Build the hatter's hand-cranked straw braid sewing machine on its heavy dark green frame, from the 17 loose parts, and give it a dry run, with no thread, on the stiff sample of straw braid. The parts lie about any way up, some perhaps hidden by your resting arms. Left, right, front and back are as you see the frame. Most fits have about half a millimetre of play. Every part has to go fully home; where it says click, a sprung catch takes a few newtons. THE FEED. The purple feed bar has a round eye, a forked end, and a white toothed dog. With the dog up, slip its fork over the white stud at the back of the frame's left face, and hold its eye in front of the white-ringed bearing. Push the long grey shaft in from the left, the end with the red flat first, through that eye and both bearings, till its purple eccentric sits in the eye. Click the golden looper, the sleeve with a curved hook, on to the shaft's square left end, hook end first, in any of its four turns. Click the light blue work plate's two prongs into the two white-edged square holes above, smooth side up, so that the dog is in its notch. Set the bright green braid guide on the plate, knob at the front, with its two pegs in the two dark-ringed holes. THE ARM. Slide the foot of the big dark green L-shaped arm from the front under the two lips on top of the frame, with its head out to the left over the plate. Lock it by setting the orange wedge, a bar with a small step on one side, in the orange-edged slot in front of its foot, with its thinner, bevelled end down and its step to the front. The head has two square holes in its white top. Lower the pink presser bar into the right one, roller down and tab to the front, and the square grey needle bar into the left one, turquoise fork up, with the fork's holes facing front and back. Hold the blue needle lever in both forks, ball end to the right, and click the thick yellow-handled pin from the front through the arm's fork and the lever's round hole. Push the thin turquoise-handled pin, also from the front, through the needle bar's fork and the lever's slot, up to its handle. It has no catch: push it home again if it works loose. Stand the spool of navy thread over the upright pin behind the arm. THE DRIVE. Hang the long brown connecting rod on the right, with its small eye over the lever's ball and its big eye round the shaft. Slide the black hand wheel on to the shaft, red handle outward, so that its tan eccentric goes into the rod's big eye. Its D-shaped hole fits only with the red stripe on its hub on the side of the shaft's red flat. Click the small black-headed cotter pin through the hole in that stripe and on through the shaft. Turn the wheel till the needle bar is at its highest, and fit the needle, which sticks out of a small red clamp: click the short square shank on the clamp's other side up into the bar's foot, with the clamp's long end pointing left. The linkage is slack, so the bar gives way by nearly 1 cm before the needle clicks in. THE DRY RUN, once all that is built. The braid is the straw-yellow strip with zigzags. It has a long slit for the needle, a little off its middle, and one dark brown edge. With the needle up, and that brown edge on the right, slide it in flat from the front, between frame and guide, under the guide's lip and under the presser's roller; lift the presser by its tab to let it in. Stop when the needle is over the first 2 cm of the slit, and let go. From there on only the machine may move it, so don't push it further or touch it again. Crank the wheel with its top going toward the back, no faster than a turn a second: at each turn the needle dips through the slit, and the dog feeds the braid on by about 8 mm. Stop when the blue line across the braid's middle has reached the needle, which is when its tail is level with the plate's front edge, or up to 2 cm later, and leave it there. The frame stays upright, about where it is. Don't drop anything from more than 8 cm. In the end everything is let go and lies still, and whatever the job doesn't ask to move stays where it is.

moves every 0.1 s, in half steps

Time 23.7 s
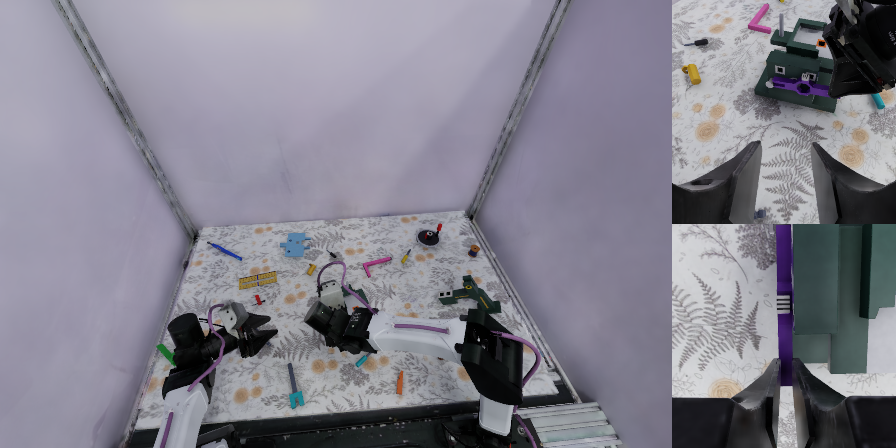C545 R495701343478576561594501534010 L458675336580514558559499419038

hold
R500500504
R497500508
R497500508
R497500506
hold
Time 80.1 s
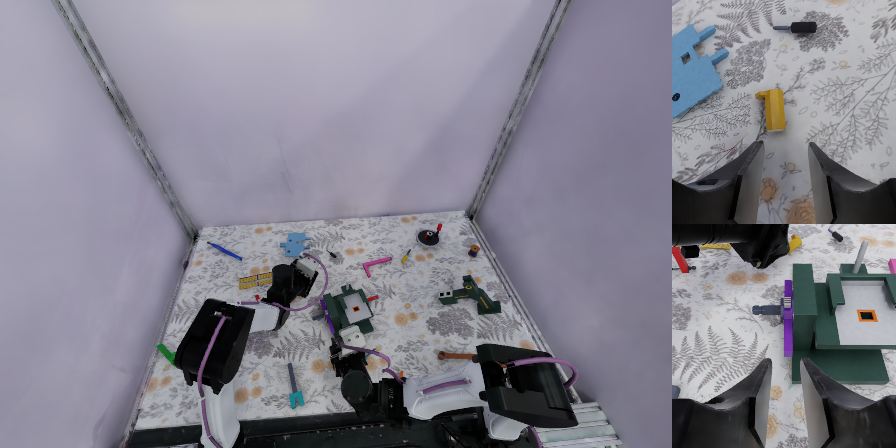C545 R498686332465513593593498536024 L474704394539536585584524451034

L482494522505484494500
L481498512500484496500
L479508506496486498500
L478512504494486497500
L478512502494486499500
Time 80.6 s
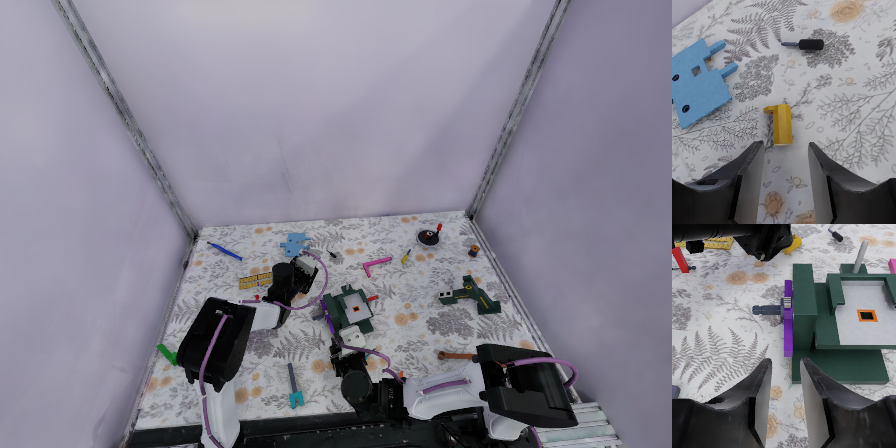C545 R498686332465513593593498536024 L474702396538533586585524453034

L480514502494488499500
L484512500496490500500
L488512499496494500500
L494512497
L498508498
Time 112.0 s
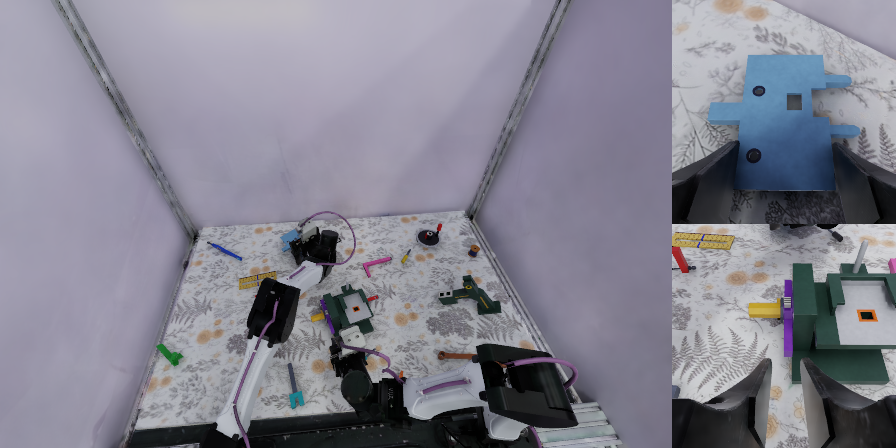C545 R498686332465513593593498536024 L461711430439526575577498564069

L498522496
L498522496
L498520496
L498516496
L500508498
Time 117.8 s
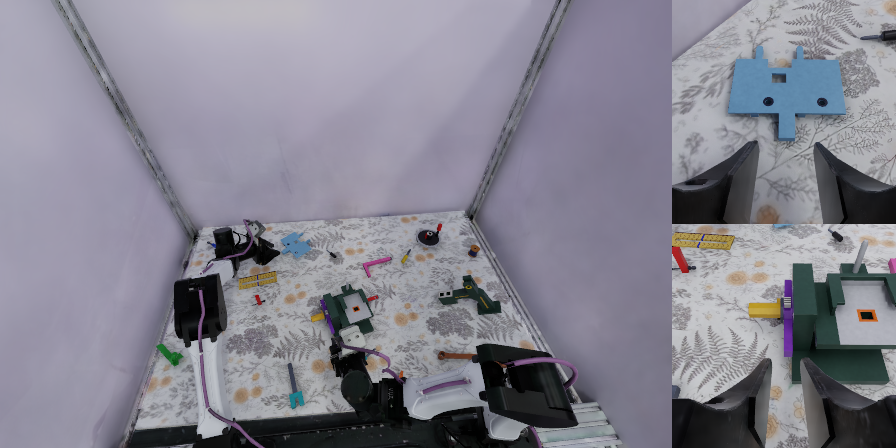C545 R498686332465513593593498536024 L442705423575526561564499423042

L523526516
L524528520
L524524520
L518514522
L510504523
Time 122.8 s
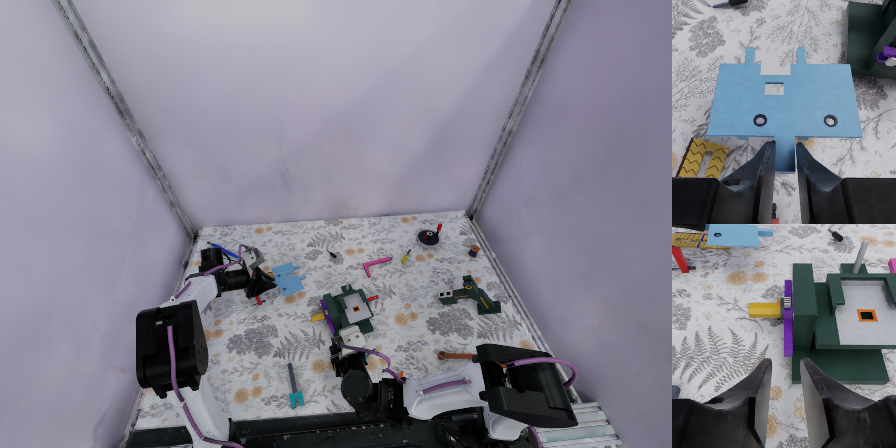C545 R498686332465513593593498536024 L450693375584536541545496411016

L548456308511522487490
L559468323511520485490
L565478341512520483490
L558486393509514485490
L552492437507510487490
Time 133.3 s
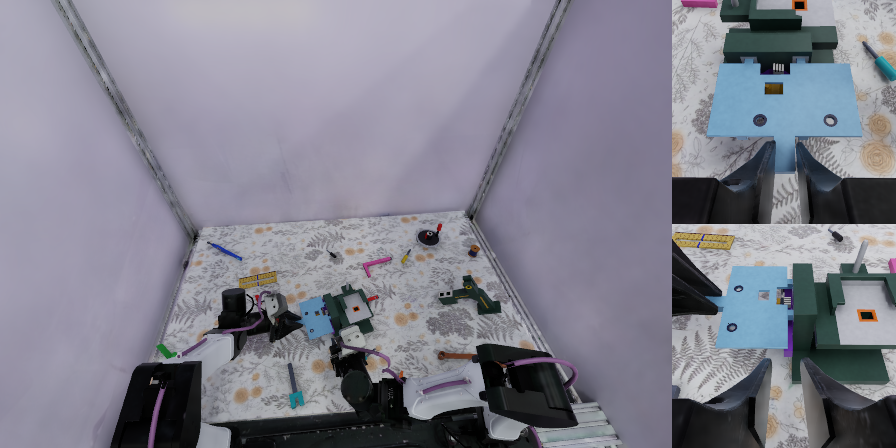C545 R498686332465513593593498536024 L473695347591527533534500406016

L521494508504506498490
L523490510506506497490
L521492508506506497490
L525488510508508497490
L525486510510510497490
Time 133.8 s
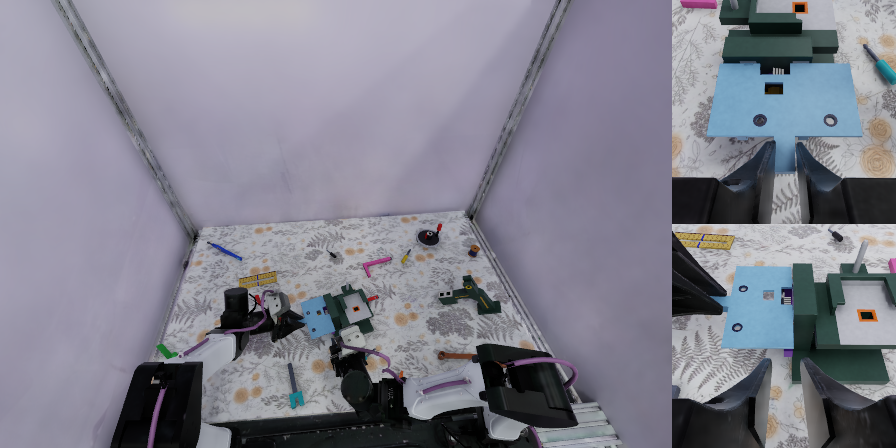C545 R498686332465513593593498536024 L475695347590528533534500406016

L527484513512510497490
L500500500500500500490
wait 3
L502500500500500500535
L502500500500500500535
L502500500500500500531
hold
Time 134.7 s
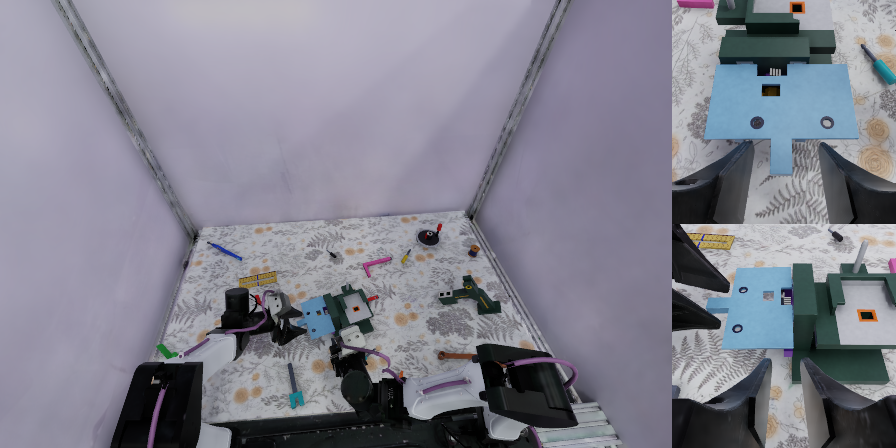C545 R498686332465513593593498536024 L475695347590528532534500406049

L490498501
L480496500
L468492495
L461488492
L455482490
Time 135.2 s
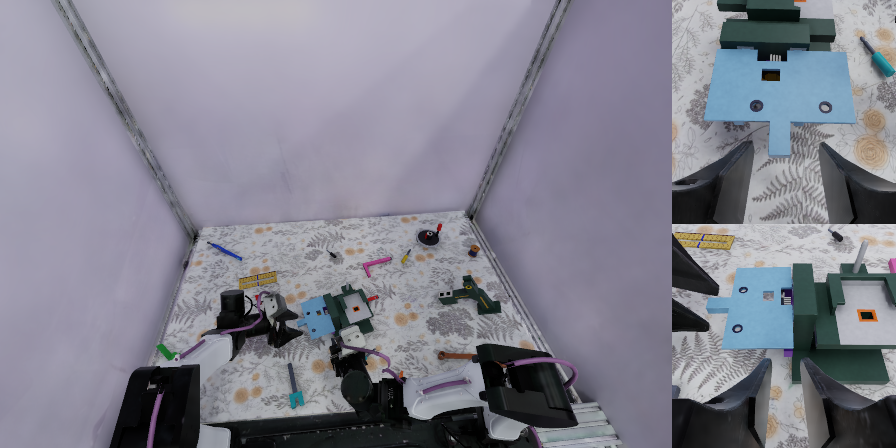C545 R498686332465513593593498536024 L471696345590529533535497407049

L453478489506502499500
L427486507499494512500
L399498525490486525500
L360512535472474546490
L332536532454464562490
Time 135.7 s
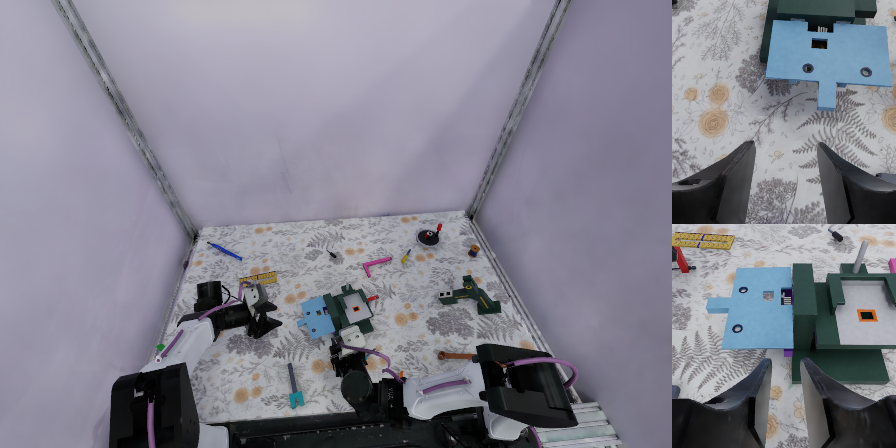C545 R498686332465513593593498536024 L454691351582540542545501411044

L313554504435460574492
L301556477424458579500
L296544446418462581500
L294532424416464580500
L296514402414466580500
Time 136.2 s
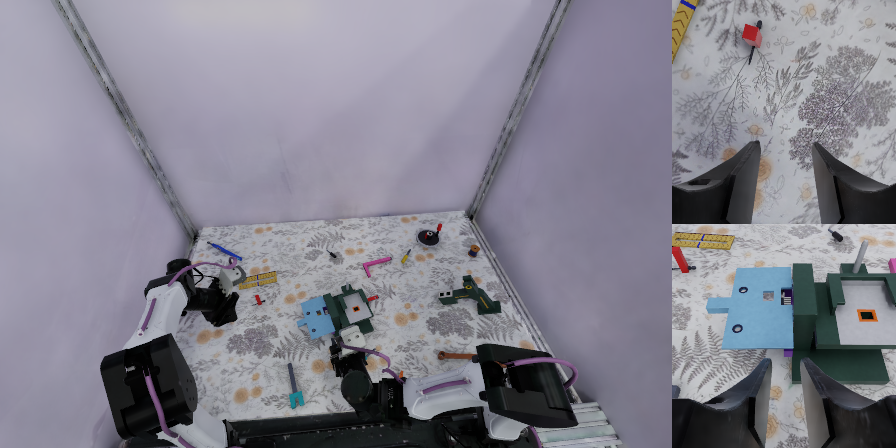C545 R498686332465513593593498536024 L419695353543583536568496427040

L300498388412468578500
L311484377414472576500
L319476372417474572500
L360506388432482556500
L394534412448488541500
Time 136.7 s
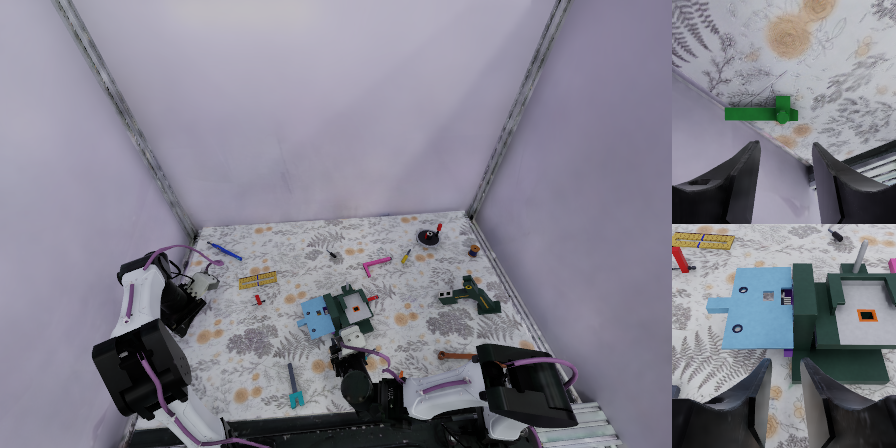C545 R498686332465513593593498536024 L389692338501600503581501441040

L436550438465494525500
L460558458477498514500
L472544473485498509500
L475530486489500507500
L479520490491500505500
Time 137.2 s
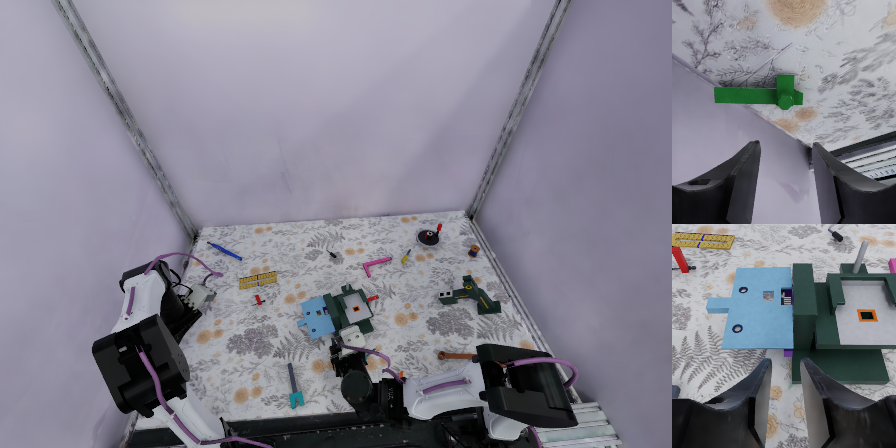C545 R498686332465513593593498536024 L385697333495600495582501442039

L481520488491500505500
L483520486492500503500
L485520485490500503500
L487518485490500501500
L491512489494500501500
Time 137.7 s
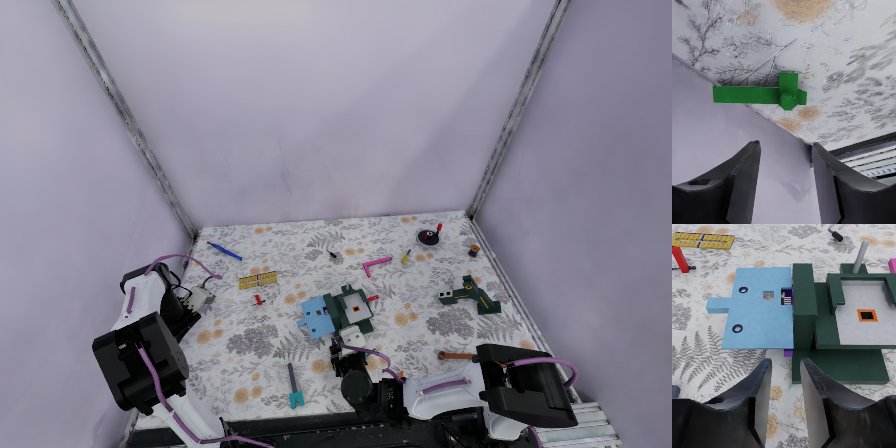C545 R498686332465513593593498536024 L383700332494599491582500443039

L496504496
hold
L500496502
L502496502
L502496502
L502496502
L502496502
L502496502
L502496502
L500496500
L500496500
L500496500
L500496500
L500496500
L500496500
L500496500
L500496500
L502516500498502502500
L504532500496504504500
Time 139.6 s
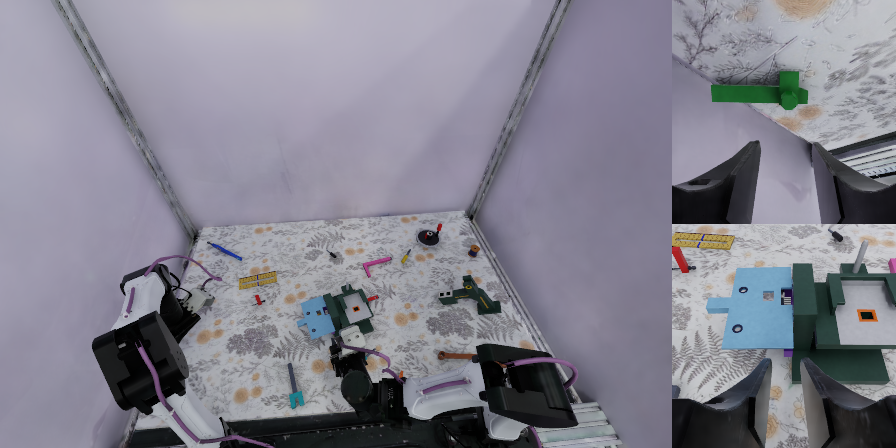C545 R498686332465513593593498536024 L382701331493599490582500443039

L506538501496504502500
L502540500496504502500
L499538506
L500540504
L500540504496504502500
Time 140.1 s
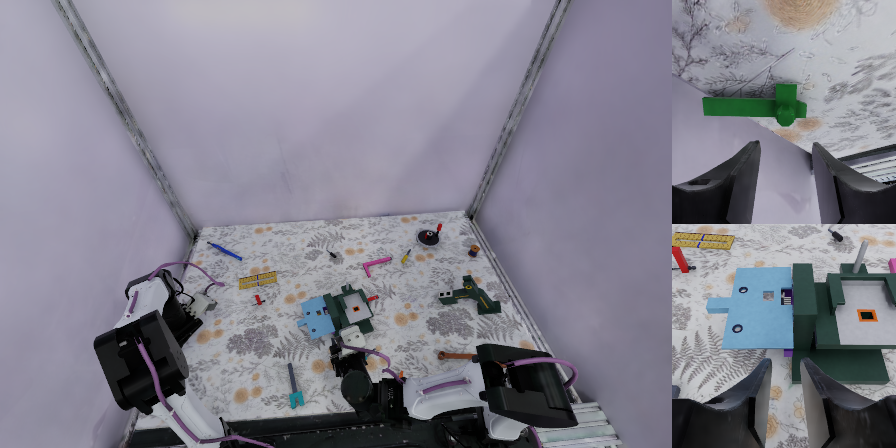C545 R498686332465513593593498536024 L383705330492599490582501442039

L502540502494504501500
L502532504494504501500
L500534500494502499500
L500536498494502499500
L499542494492500497500
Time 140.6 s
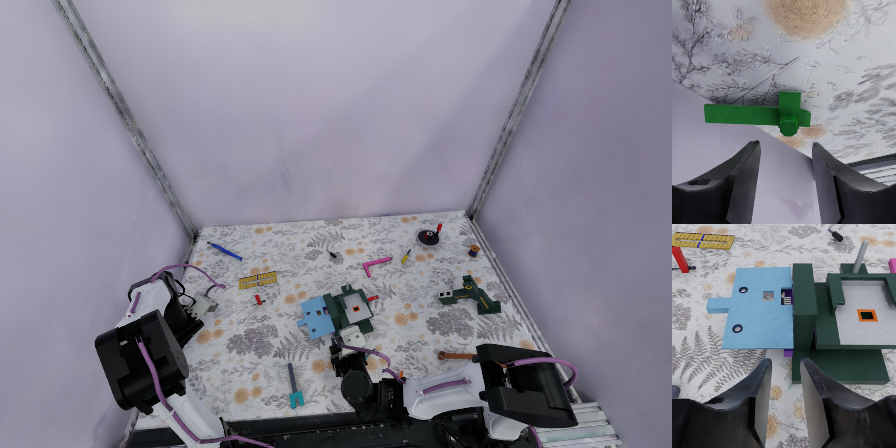C545 R498686332465513593593498536024 L382708330490599491581503442039

L499538494492500497500
L498532496492500497500
L500526498492502497500
L502524496492502497500
L502524496492502497500
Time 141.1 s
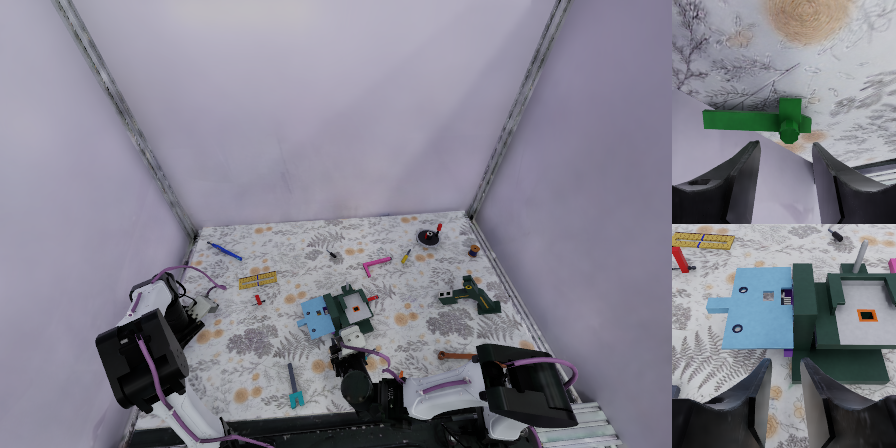C545 R498686332465513593593498536024 L382709331490599491581503442039

L502524496492502497500
L503522494492500497500
L500514496
L500506498
hold
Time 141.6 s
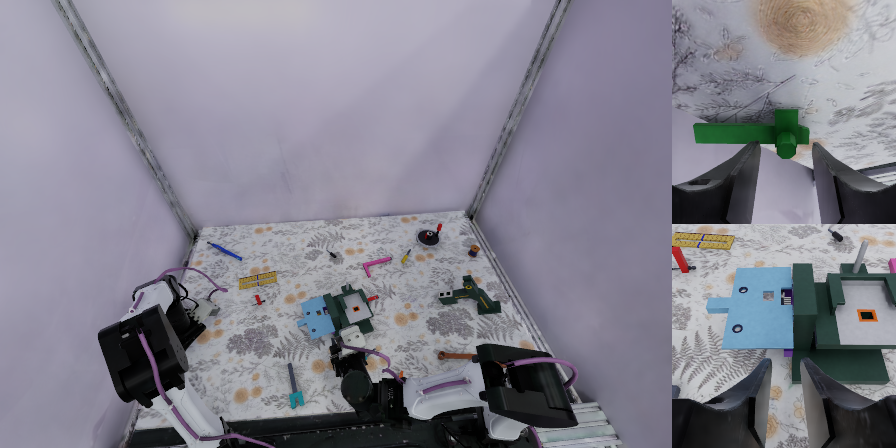C545 R498686332465513593593498536024 L382712330491599487581500442039

hold
hold
L500498500502500500460
L500498500502500500460
L500498500502500500474
L502498500500500500487
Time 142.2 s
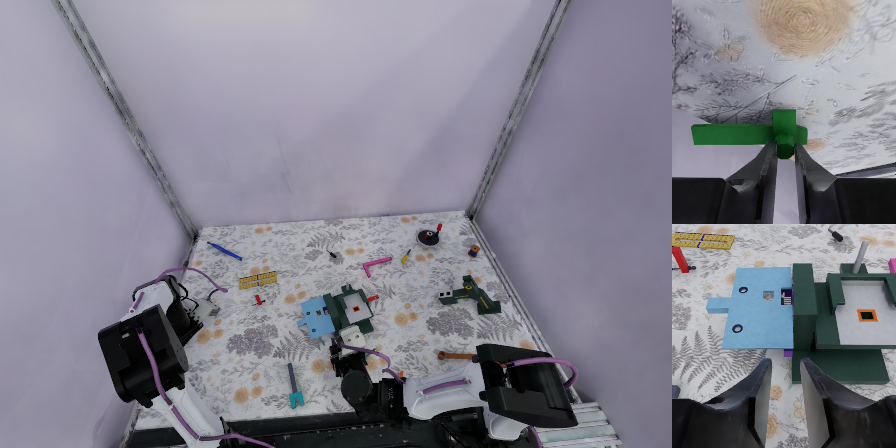C545 R498686332465513593593498536024 L382712330491599488581500442013

L502498500500500500487
L502498500500500500487
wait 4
L502488498
L502476496
L512454503502500498490
L519432510504502498490
L556414546515508495490
L591402581527516495490
L633406599533520489490
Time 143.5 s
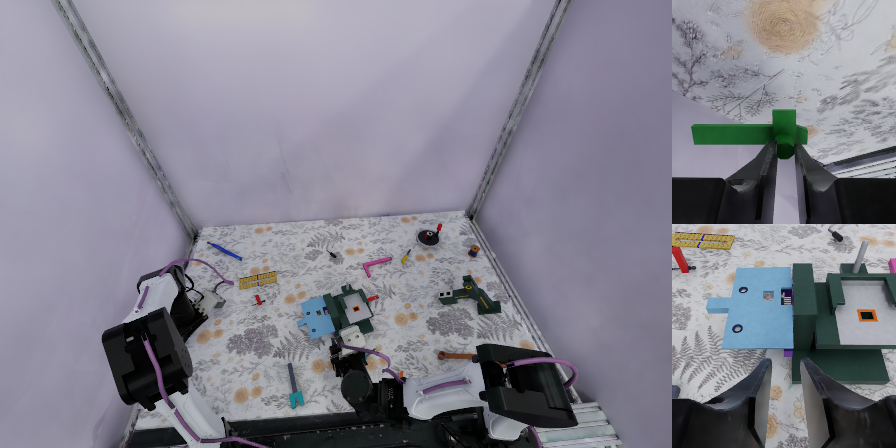C545 R498686332465513593593498536024 L389704336491599492577501436013

L657418597536522483490
L669428582534520477490
L672432571533518475490
L677432557533518471490
L682430548533518469490
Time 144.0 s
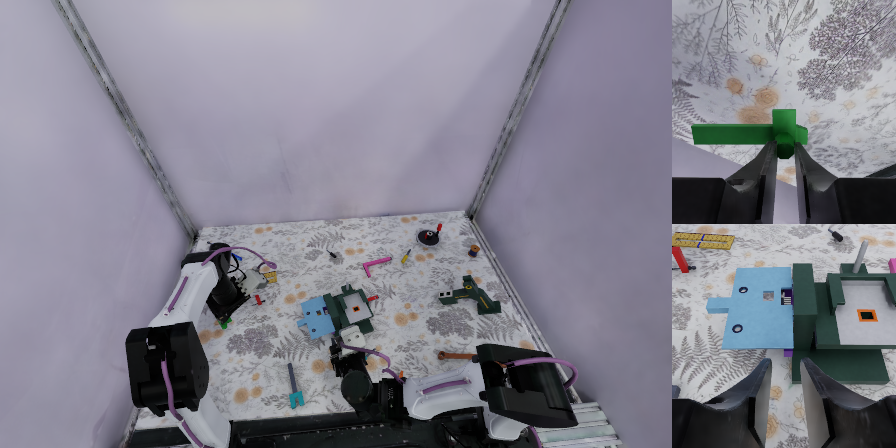C545 R498686332465513593593498536024 L421694349502600508563505423013

L686428532529520465490
L689428522528520460490
L690432506524522458490
L693432494522524456490
L691434480520526454490
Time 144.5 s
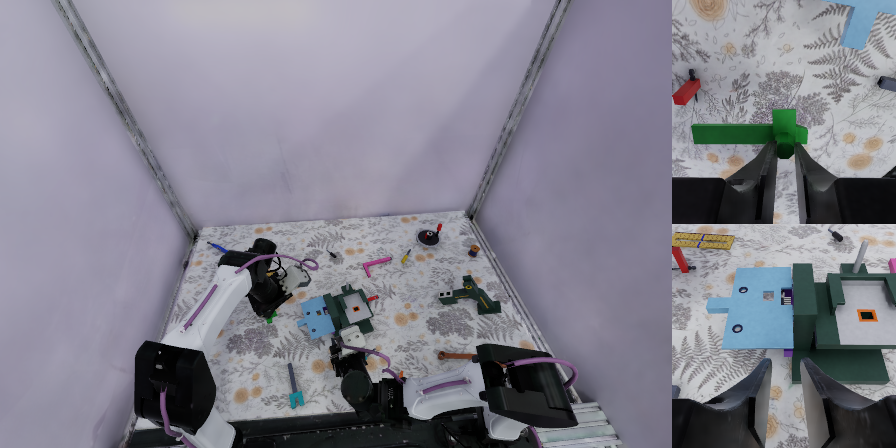C545 R498686332465513593593498536024 L455687348522596515548503412013

L688436470518526454490
L662452463514522457490
L641470459508520461490
L593494473505510468490
L559506490504504476490
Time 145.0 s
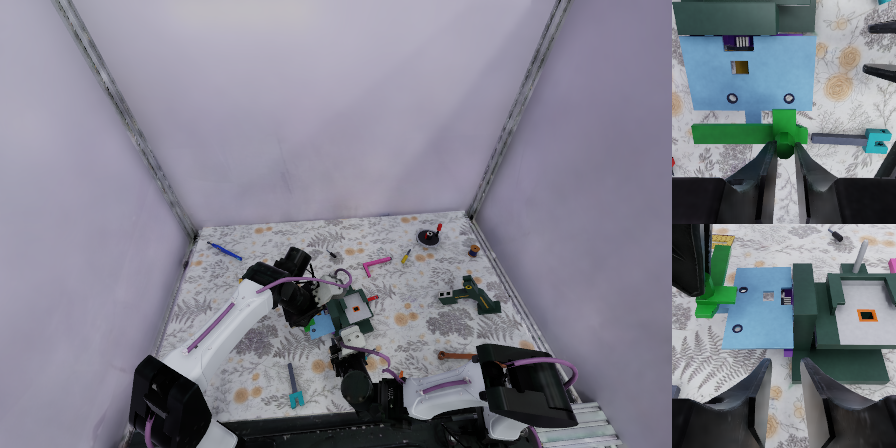C545 R498686332465513593593498536024 L479683339540591514535499406013

L536502505506500480490
L527488513507500485490
L525478514509500485490
L523478512507500485490
L523478510507500487490
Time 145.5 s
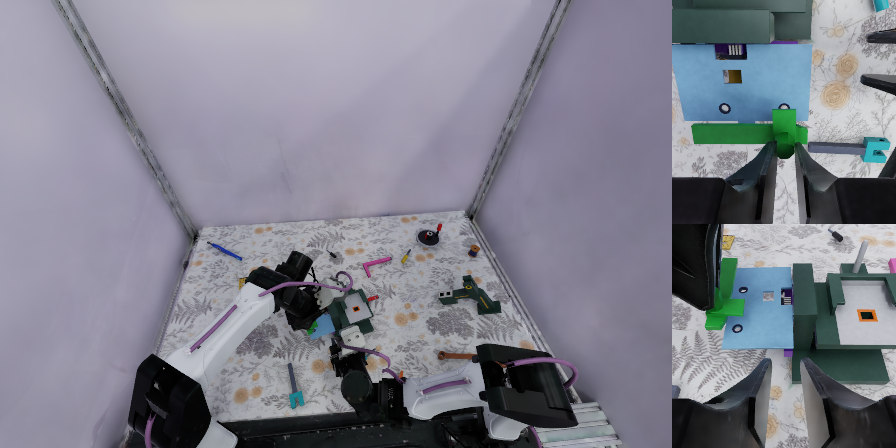C545 R498686332465513593593498536024 L480685340541590514535499406013

L521478508507500487490
L519480508505500488490
L514484505505500490490
L510490503503500494490
L506496503
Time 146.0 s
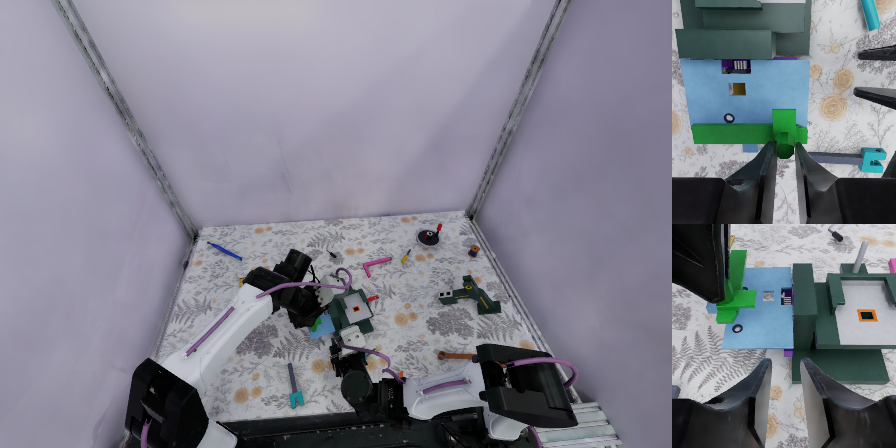C545 R498686332465513593593498536024 L483683340546587517535499406013

hold
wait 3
L496508500
L494514501502502498490
L494520501
L492524499
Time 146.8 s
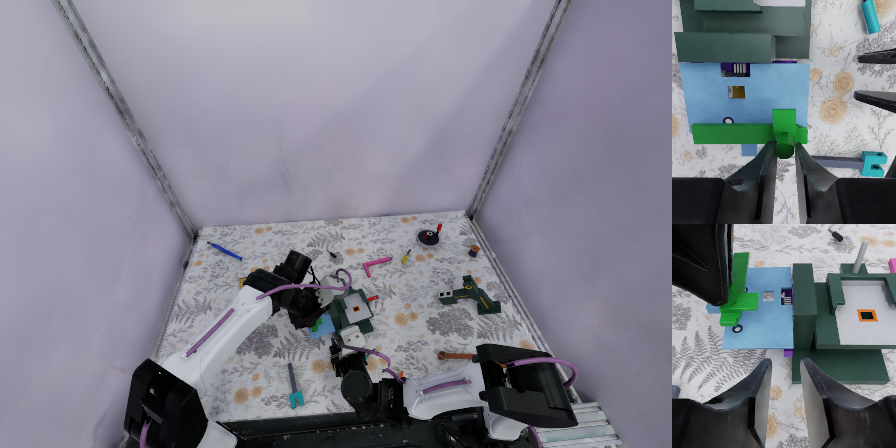C545 R498686332465513593593498536024 L483684340547586517535499406014

L492522499
L494522501502502498490
L494522501
L492516503
L492510503
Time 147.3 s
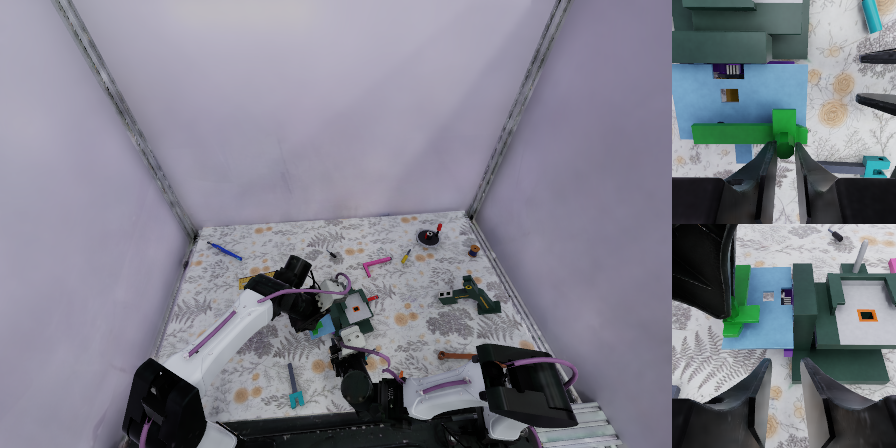C545 R498686332465513593593498536024 L483687340548586517535499406014

L491506505
L492506503
L490508501
L490508501
L490506501
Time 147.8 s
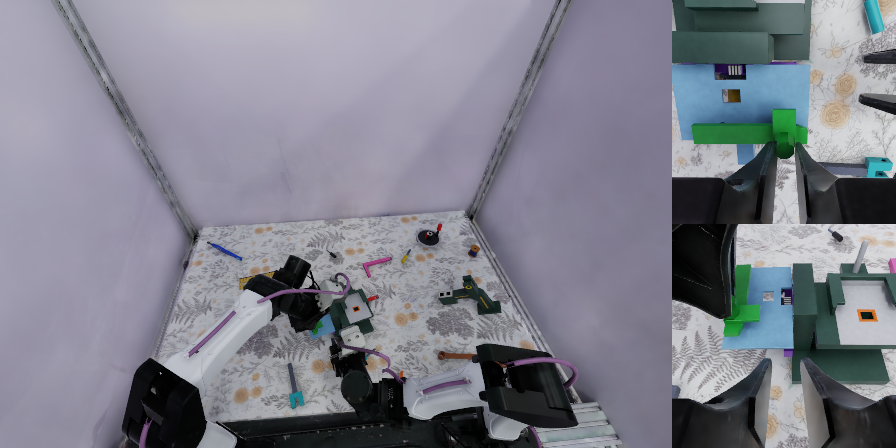C545 R498686332465513593593498536024 L483687340548586517535499406014

L494504501
hold
hold
hold
hold
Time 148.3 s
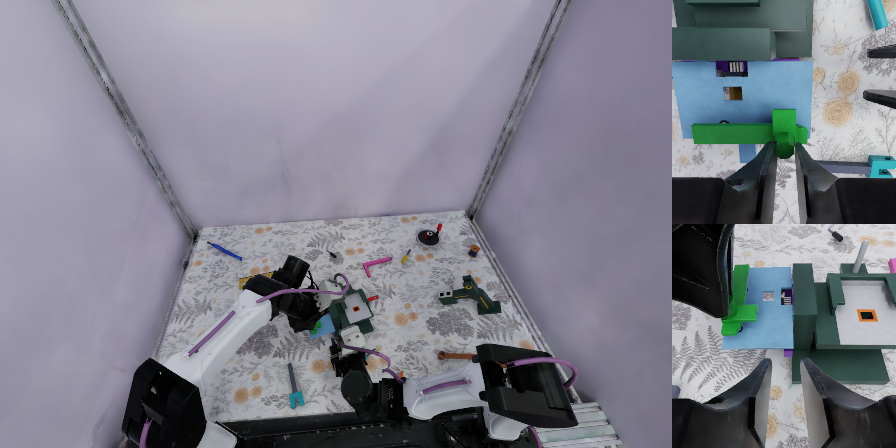C545 R498686332465513593593498536024 L482688340548586517534500406014

hold
L504500496
L507502495
L507502495
L507502495
L504500496
L504500496
L504500496
L504500496
L504500496
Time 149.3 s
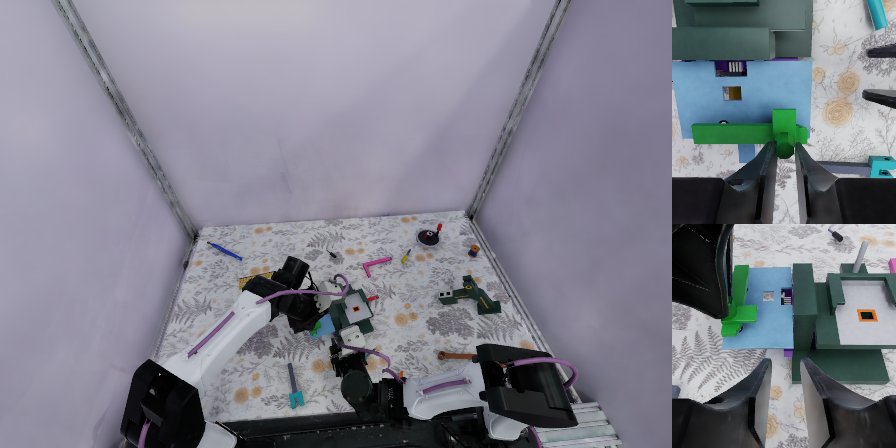C545 R498686332465513593593498536024 L482688340549586518534500406014

L504500498
hold
hold
hold
hold
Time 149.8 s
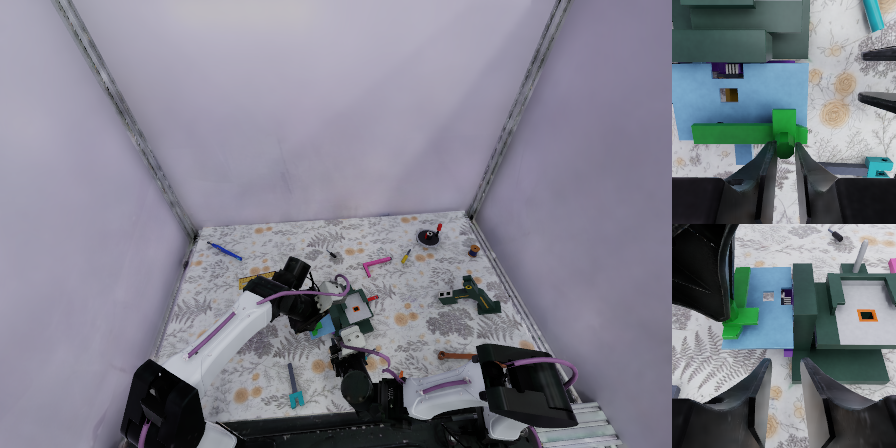C545 R498686332465513593593498536024 L483688340549586517534499406014

L495502506
L493502507
L493502507
L493502507
L493502505
L495502506
L495502506
L495502506
L495502506
L498502504
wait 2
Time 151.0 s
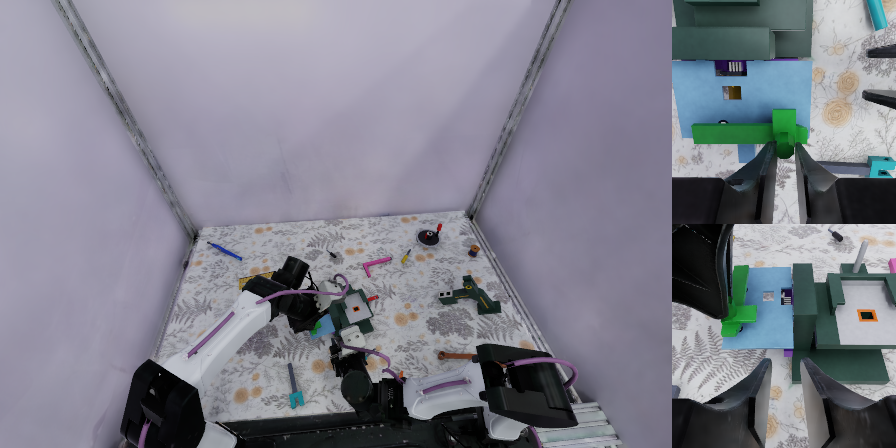C545 R498686332465513593593498536024 L482688340549586518534500406014

hold
L502504500
L502506500
L504506498
L506506497
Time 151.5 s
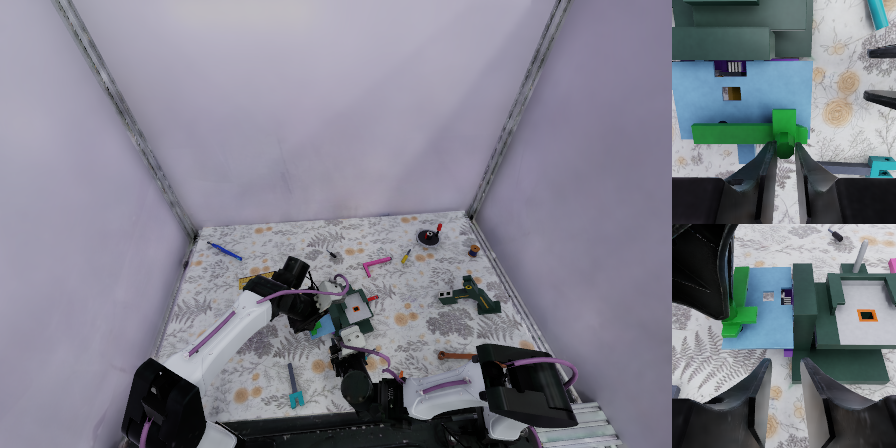C545 R498686332465513593593498536024 L482688340548586517534500406014

L506506497
L507506495
L503508494
L503508494
L503508494
L503508492
L503508492
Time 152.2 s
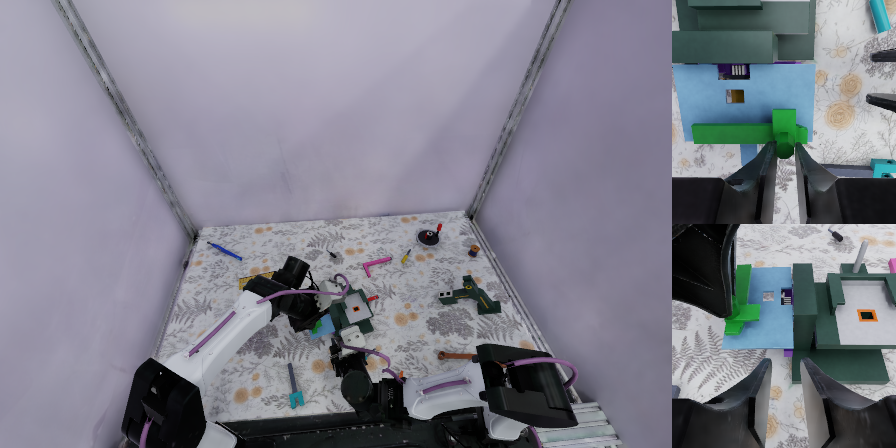C545 R498686332465513593593498536024 L483688341549585518534500406014

L501508492
L501504494
hold
hold
hold
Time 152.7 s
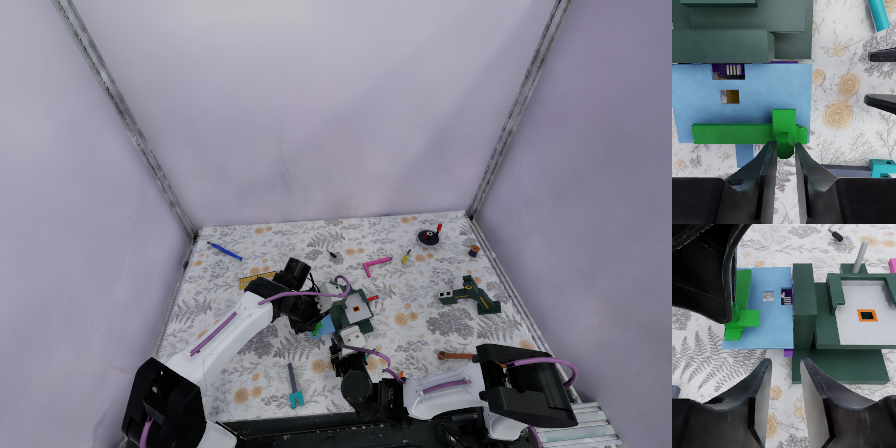C545 R498686332465513593593498536024 L483689340548586518534500406014

L496502502
L494506503
L494506503
L494504503
L496502502
L496502502
hold
L496502502
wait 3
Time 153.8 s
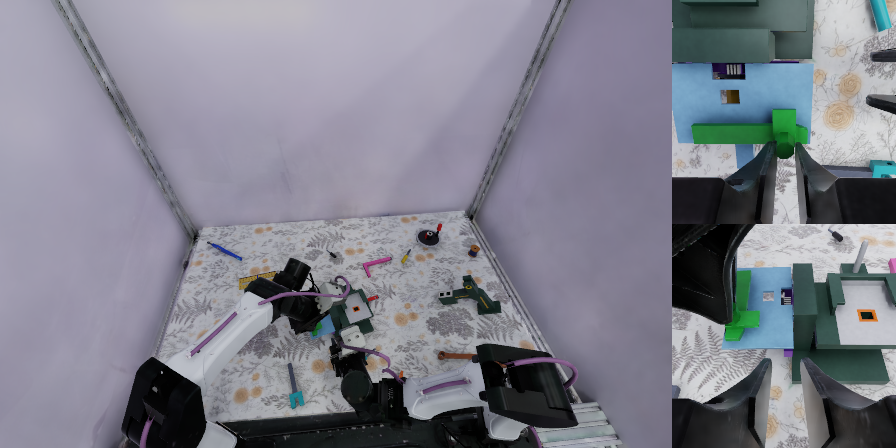C545 R498686332465513593593498536024 L483690340548586518535500406014

L500504498
L503508494
L503514494498502502490
L501516492496500502490
L501516492
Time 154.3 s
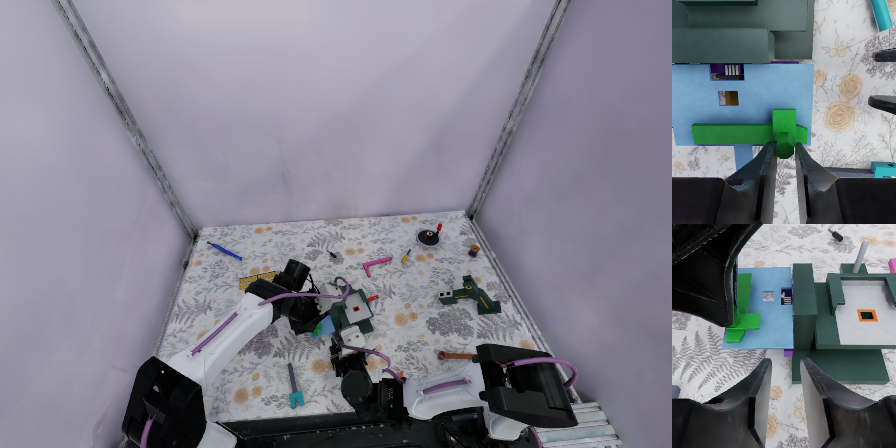C545 R498686332465513593593498536024 L483691340549586518534500406014

L501520490494500503490
L499522488493500505490
L498526484491500505490
L500500500500500500490
L500500500
L502498498
L500496498
L500494498
L500492498
L500492498
L500490498
L500490498
L500490498500500500535
L500490498500500500535
L498490498500500500531
